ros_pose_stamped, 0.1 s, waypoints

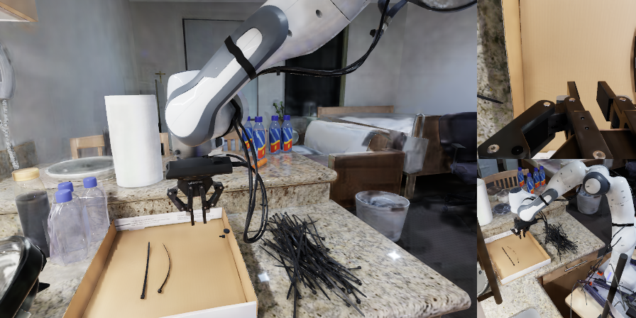R 584 257 98, 4 -3 -100, 23 97 -2, 24. Camera 9 422 394, 87 -43 -24, -45 -90 -2
pose: {position: {x: 0.5837, y: 0.2566, z: 0.0981}, orientation: {x: 0.114, y: 0.993, z: -0.011, w: 0.024}}
gripper: {position: 0.0238}

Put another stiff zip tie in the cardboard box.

pose: {position: {x: 0.5470, y: 0.1678, z: 0.0972}, orientation: {x: 0.112, y: 0.994, z: -0.003, w: 0.017}}
gripper: {position: 0.0239}
